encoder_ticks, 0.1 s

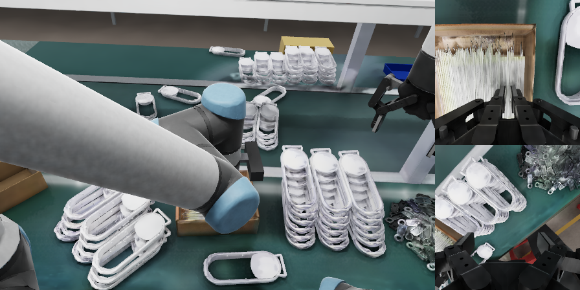R joints -204 -116 117 -90 -89 18, 330 -284 302, -2 2 -100, -67 -75 0, 85. L joints -234 -84 131 -137 -90 30, 350 31 68, 0 0 -100, -100 -10 0, 9. Camera -92 39 632, 76 0 -65, 3 -100 3
-271,731,3381,1026,1032,2254,85,-618,1097,3535,487,1023,2392,9

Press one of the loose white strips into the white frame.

-271,731,3381,1026,1032,2254,85,-618,1101,3540,481,1023,2391,8
